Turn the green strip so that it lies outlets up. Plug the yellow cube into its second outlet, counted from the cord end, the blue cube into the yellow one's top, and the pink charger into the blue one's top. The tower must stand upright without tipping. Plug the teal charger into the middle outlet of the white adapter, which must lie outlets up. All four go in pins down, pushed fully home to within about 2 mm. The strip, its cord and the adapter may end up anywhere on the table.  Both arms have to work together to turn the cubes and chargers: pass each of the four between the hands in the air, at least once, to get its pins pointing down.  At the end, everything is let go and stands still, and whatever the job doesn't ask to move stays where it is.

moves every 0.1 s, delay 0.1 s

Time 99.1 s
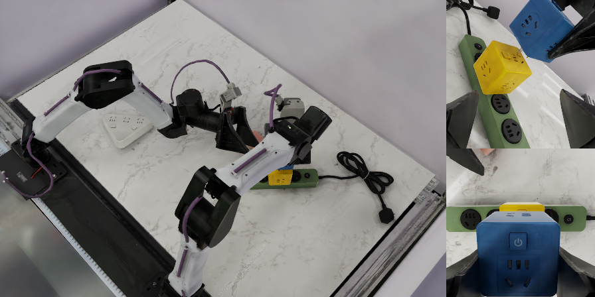C556 R536758421495578562600502506060 L520766433591486461461436433085

R503510498
R502510497
R503508497
R502507497
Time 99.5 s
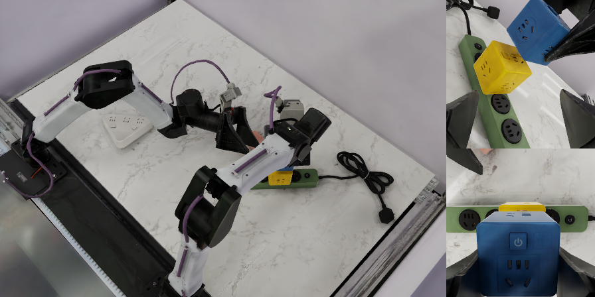C556 R536760421495578562600502505060 L520766433591486461461436433085

R502505497
R502505498
R502505497
R502504497
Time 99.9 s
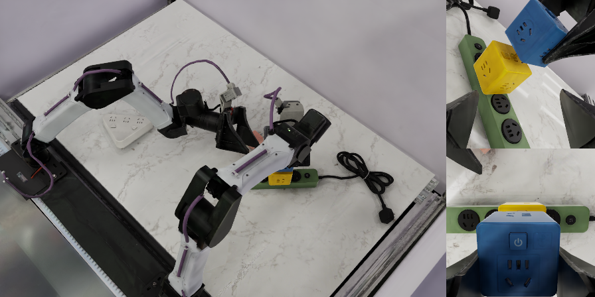C556 R536760422495578562600502505060 L520766433591486461461436433085

R501504496
R499504496
R499504496
R499504496
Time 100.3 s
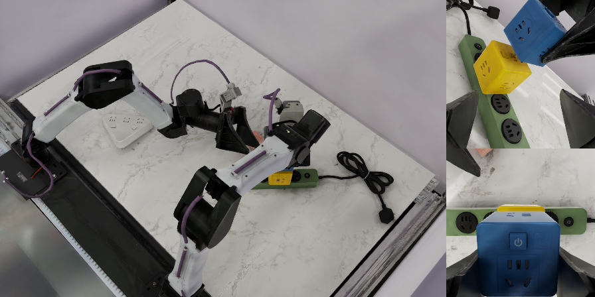C556 R537760422496577564600501505060 L520766433591486461461436433085

R499503496
R499503497
R499503497
R499503497
R499503497
R499503497
R499503497
R499503497
R499501498
R499498499
R500492501500500500490
R501487503502500499490
R502483505503499498490
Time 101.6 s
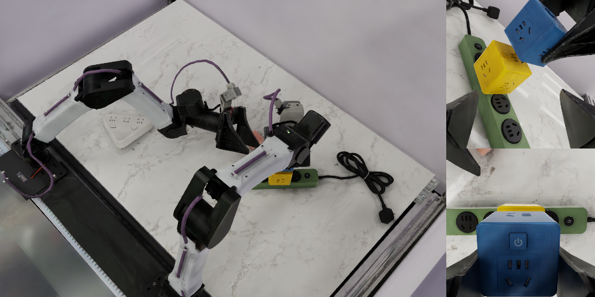C556 R537760421496577563600501505060 L520766433591486461461436433085

R503479508504499497490
R503479508504499497490
R504479510505499497490
R505480512506499496490
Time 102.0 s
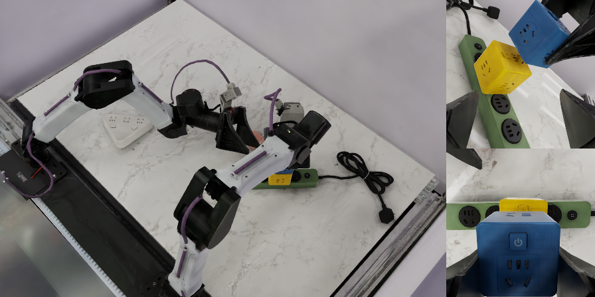C556 R536760420495579561600503504060 L520766433591486461461436433085

R505480513506499496490
R505481513506499496490
R505482513505500496490
R505483513505500497490
